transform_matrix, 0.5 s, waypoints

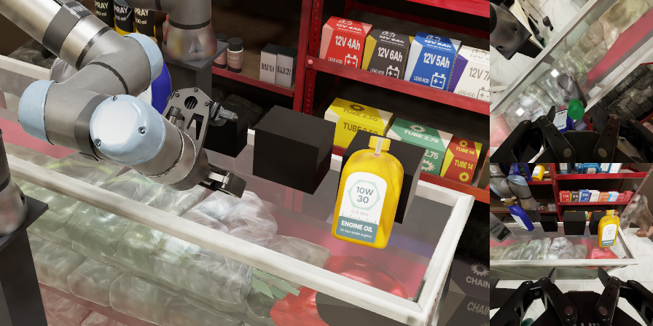R 451 -327 229, 0 67 -74, 100 0 0, 87. L -47 -8 203, -1 0 -100, -73 68 0, 88. Camera 838 -1043 894, -33 72 -61, 90 44 3
right matrix: 0.001 1.000 -0.002 0.451 0.741 0.000 0.671 -0.327 0.671 -0.002 -0.741 0.229; gripper: 0.087
left matrix: -0.682 -0.731 -0.009 -0.047 -0.731 0.682 -0.003 -0.008 0.008 0.004 -1.000 0.203; gripper: 0.088

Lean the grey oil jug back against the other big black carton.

right matrix: 0.002 1.000 -0.002 0.450 0.741 0.000 0.671 -0.327 0.671 -0.003 -0.741 0.229
left matrix: -0.682 -0.731 -0.007 -0.047 -0.731 0.682 -0.002 -0.008 0.006 0.004 -1.000 0.202; gripper: 0.046
